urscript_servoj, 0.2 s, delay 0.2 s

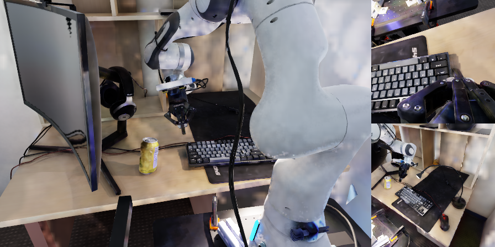R joints 13 40 4 -93 5 90 29, 455 172 111, -69 -7 -72, 15 96 -24, 0. Camera -343 291 579, 87 -14 -47, -16 -99 0
servoj([0.2240, 0.6970, 0.0763, -1.6184, 0.0890, 1.5721, 0.4991])
rq_move(255)

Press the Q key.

servoj([0.3177, 0.5465, 0.0343, -1.8667, -0.1000, 1.7511, 0.5667])
rq_move(254)
